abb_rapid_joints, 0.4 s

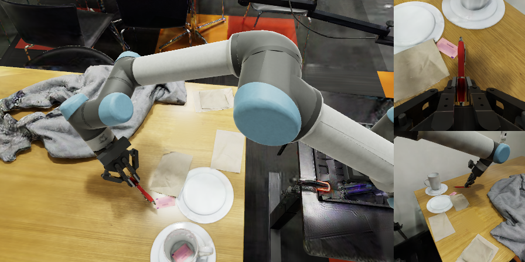R joints -186 -27 50 -82 -73 -154, 718 134 65, -47 34 -82, 59 80 0, 12. Camera 482 434 878, 6 -52 -85, -99 -12 0
MoveAbsJ [-185.8,-27.1,50.2,-81.9,-72.9,-154.3], vmax, fine, tool0;
g_MoveTo 12.2;

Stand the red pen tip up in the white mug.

MoveAbsJ [-176.3,-54.5,80.6,-110.4,-86.9,-153.9], vmax, fine, tool0;
g_MoveTo 0.3;
